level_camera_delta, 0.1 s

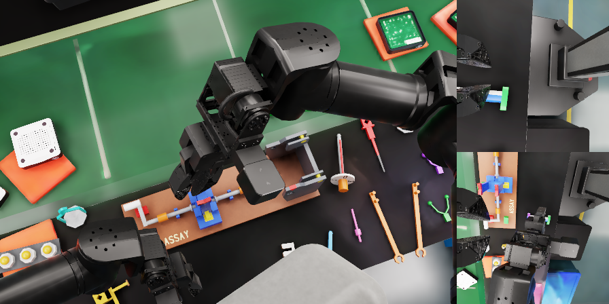R -68 798 171, -33 88 -33, -83 -44 -35, 21. L -92 1106 7, 19 94 -28, -93 8 -37, 26. Camera 1142, 0 96 29, 100 0 0

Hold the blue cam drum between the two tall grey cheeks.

R500500500500500500501 L470493511503510514500
